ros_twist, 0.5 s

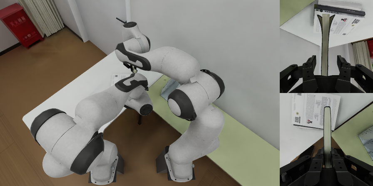R 519 43 341, -6 -3 -100, 14 -99 2, 11. L 424 28 277, 80 15 -58, -18 98 0, 45. Camera -141 27 1154, 50 -2 -86, -3 -100 1

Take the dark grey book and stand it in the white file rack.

right_twist: {linear: {x: -0.038, y: -0.052, z: -0.007}, angular: {x: -0.03, y: -0.13, z: -0.27}}
right_gripper: {position: 0.000}
left_twist: {linear: {x: -0.012, y: 0.048, z: 0.014}, angular: {x: 0.00, y: 0.00, z: 0.00}}
left_gripper: {position: 0.045}
